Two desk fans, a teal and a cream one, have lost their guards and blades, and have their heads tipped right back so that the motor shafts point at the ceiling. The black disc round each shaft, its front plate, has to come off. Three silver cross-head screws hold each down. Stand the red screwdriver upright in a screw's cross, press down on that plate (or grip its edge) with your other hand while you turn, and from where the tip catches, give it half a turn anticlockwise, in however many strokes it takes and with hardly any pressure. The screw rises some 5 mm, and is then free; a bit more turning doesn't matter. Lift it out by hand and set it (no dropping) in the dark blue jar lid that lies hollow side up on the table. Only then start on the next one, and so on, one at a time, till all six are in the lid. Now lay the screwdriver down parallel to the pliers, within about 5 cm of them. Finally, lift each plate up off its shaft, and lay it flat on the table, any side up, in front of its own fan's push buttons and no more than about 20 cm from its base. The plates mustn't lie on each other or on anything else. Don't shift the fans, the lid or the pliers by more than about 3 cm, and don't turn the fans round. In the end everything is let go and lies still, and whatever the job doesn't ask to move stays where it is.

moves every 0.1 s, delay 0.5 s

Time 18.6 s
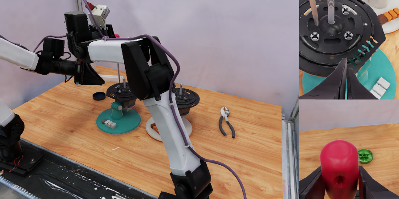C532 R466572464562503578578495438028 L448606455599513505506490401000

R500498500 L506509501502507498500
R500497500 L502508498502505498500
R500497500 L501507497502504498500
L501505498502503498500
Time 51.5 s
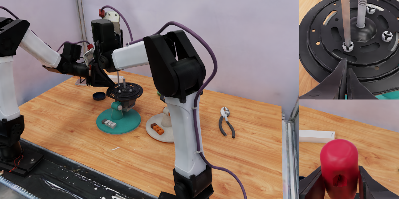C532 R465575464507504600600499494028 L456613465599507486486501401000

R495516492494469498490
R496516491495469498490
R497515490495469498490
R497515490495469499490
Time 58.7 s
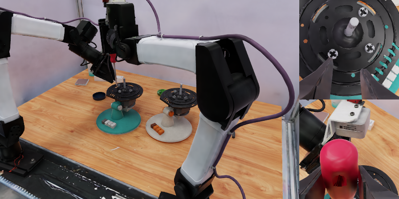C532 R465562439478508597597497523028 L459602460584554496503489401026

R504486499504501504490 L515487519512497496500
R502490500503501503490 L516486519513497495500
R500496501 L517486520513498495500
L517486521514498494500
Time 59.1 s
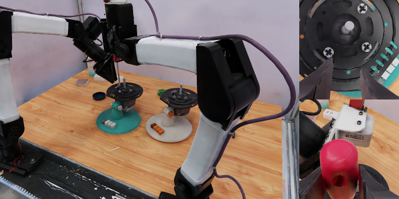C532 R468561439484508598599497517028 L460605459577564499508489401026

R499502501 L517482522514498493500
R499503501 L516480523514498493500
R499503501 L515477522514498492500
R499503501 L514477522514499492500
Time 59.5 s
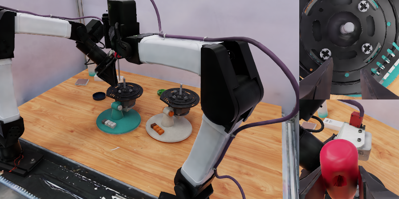C532 R469557439485503599599500515028 L461608458575567499509488401026

R498503501 L514476522514499492500
R498503501 L514476522514499492500
R498503501 L513477520513499492500
R498503501 L512477517512499493500
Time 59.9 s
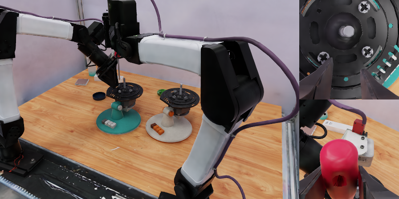C532 R469557439485503599599500515028 L461609458574567499510488401026

R498502501 L510479514510500494500
R498502501 L508481510508500495500
R498503501 L506483507506500495500
R499502501 L502489503504500497500
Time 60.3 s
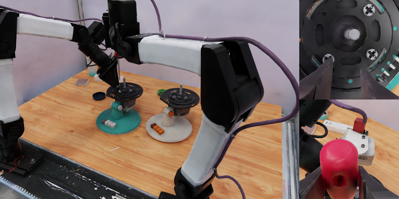C532 R469557439485503599599500515028 L462609460575566502510492401026

R499502500 L500494500
hold
L499504499
L499505499
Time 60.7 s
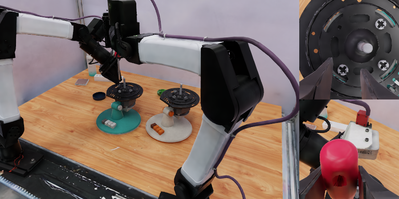C532 R469557439485503599599500515028 L465605463578563508511499401026

L499504498
L499504498
L499504499
L499504499
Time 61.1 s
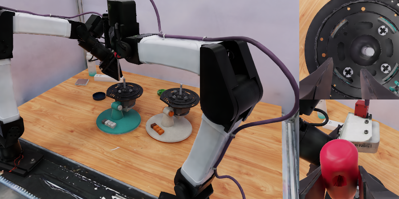C532 R469557439485504599599500515028 L465603463579561509511501401026

L499504499
L499504499
L499504499
L499504499
L499504499
L499510499
L500514499
L500518500
L501519500
L502517502
L502516503
L502515503
L502513503
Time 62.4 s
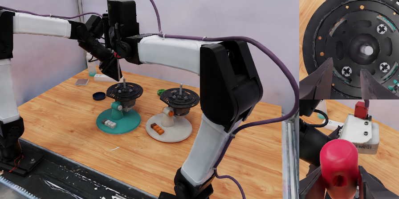C532 R469557439485504599599500515028 L464604463578562508511500401026

L502512502
L502511503
L502510502
L502508502
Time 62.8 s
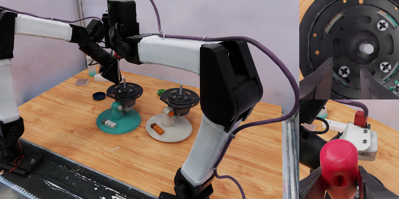C532 R469557439485504599599500515028 L464608463578562508511499401026

L502508502
L501508501
L501508501
L501507501
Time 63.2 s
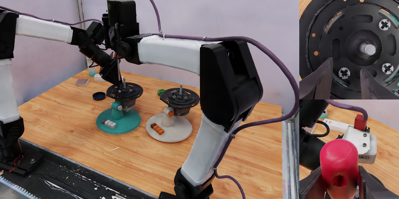C532 R469558439485504599599500515028 L464609463578562508511500401026

L501503501
hold
hold
hold
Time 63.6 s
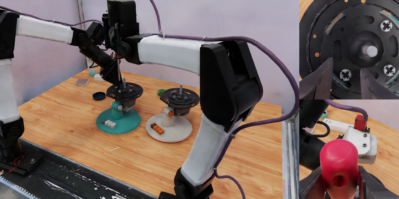C532 R469558439485504599599500515029 L465610463578562508511500401026

hold
hold
L500499500500500500481
L500500500500500500481
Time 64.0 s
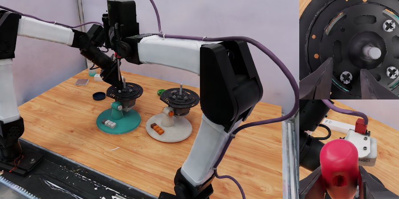C532 R469558439485504599599500515029 L465611463578561509511500401026

L500500500500500500486
hold
hold
hold
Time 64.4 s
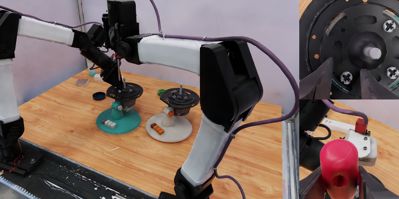C532 R469558439485504599599500515029 L465611463578561509511500401022

L500498500
L500497500
L501495501
L501492501500501499500
L502489501
L502487502501501498500
L503486502
L503484502501501497500
L504481502502501497500
L504481502502501497500
L504479503502501496500
L505477503503501496500
L505477503503501496500
L505477503503501496500
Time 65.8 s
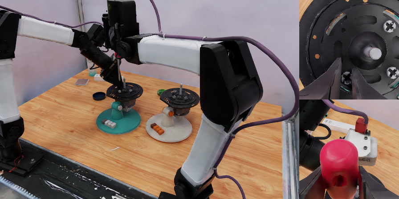C532 R469558439485504599599500515029 L465611464578562509511500401010

L505479503503501496500
L505480503503501496500
L505481503503501496500
L504481503503501496500
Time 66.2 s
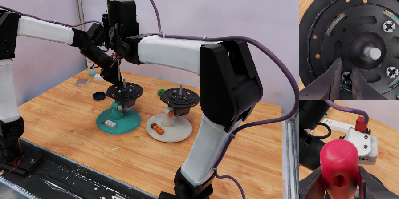C532 R469558439485504599599500515029 L465610464578562509511500401010

L504482503503501496500
L504484503503501496500
L504487503503501496500
L503489503503501496500
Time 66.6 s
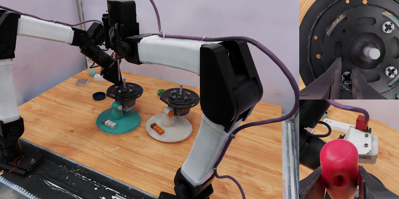C532 R469558439485504599599500515029 L465610464578562508511500401010

L501496500
L499504498
L498508498498500502500
L497509498498500502500
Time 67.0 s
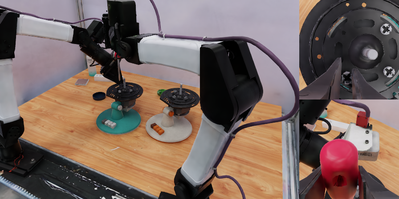C532 R469558439485504599599500515029 L466606464579560509510501401010

L497509498498500502500
L497509498498500502500
L498509497498500502500
L498509497498500502500
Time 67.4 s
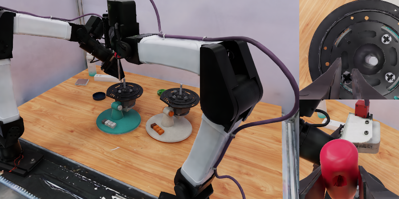C532 R469558439485504599599500515029 L467603465582557510510504401010

L498508498498500502500
L498506499
L499504500
L499504499
L499504499
L499504499
L499504500
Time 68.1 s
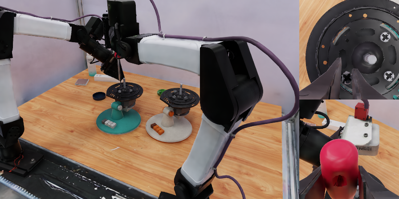C532 R469558439485504599599500515029 L467604464581557509509503400010

L500503500
L500502500
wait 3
R499500505500507500490 L500489501499499502500
R499500509500515500490 L500479501497499504500
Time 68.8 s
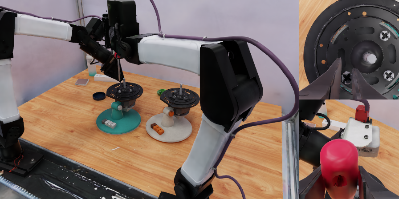C532 R469558439485504599599500515029 L466605464581559509509502400010

R500500514500523500490 L500466502497499503500
R497497518501527500490 L500457503
R500494517502527501490 L490475511498494504500
R504490515503527502490 L482495522497490507500
R507487512503525503490 L477513531495486508500
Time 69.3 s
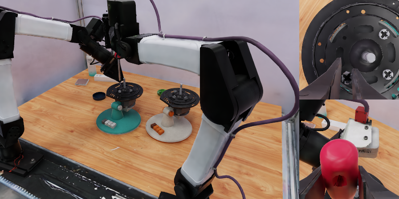C532 R470558439489504599599500511029 L466604464580560507509500400010

R506487511503524503490 L471523538495483509500
R503490510503523502490 L470523539497482508500
R502495509502522502490 L473517536499483507500
R500498509501522501490 L475519534499483506500
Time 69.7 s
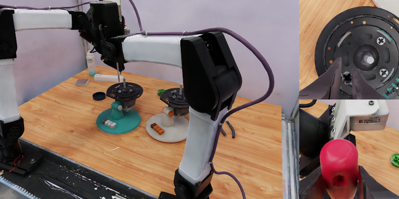C532 R467561444510506599599497490029 L467593466580560508510501401010

R500499509501522501490 L475523534499483506500
R500498508501521501490 L474526534499483506500
R500500507500521500490 L473529535499483506500
R500501506499522499490 L473530535499483506500
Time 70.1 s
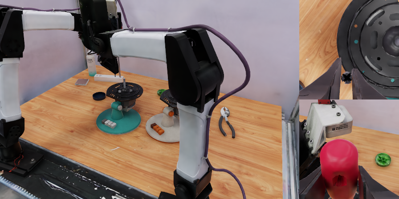C532 R468558448530504595595499470029 L459602475572568515524497403010

R499502505499521499490 L474529535500483506500
R499505502497516498490 L473530535500483506500
R500508498496510496490 L473528533501483506500
R500507496496505496490 L475526532501484505500
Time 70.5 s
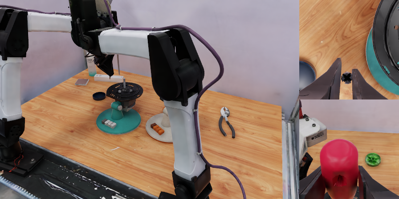C532 R468557451547502588588501453029 L452610483565573522536496407010

R499505496497503497490 L480520526501486504500
R497505498497502497490 L483516523501487504500
R497505498497502497490 L484512519502488503500
R496505499498501497490 L485510518502489503500
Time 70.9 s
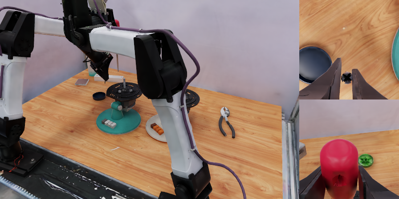C532 R467556454560502580580503440029 L445619491557577527548496412010

R496505500 L485509517502490503500
R497505501 L486509515502490503500
R499503501 L488509513501491502500
L489507513502491502500
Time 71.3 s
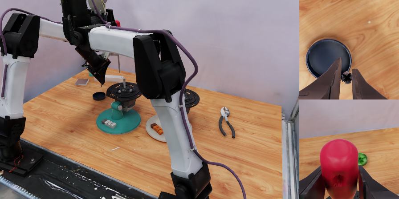C532 R468556453562503578578501438029 L440626495551580531556497417010

L489507513502492502500
L488508513502492502500
L490507511501493502500
R500502500 L491505509501493501500
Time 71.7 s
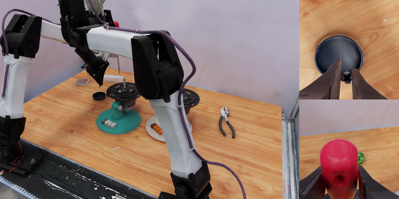C532 R467557453562502578578499438029 L438628497547582533560498420010

R500503500 L493502509501494501500
R500502500 L495500508502495501500
L495500508502495501500
L495500508502495500500
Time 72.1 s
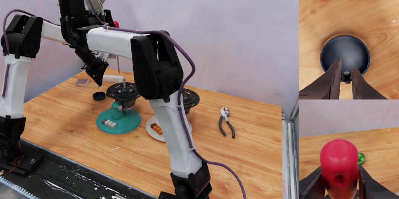C532 R467557453562502578578500438029 L436630499545582535563499422010

L495500507502496500500
L496500506502497500500
L498501503
hold
